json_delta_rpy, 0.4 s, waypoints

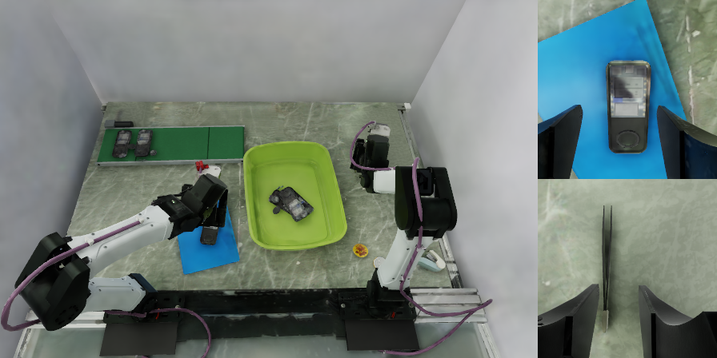R 460 -337 38, 84 -17 -52, -19 -98 0, 34. L 241 152 81, 63 -6 -78, -13 -99 -3, 67. Camera -184 8 942, 53 -3 -85, -2 -100 2

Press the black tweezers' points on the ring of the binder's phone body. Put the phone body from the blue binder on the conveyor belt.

{"right": {"position": {"x": 9.4, "y": 5.4, "z": 10.3}, "rotation": {"roll": -0.9, "pitch": -3.6, "yaw": 0.6}}, "left": {"position": {"x": -7.0, "y": -0.2, "z": -11.4}, "rotation": {"roll": 1.2, "pitch": 0.1, "yaw": 1.9}, "grip": 0.77}}
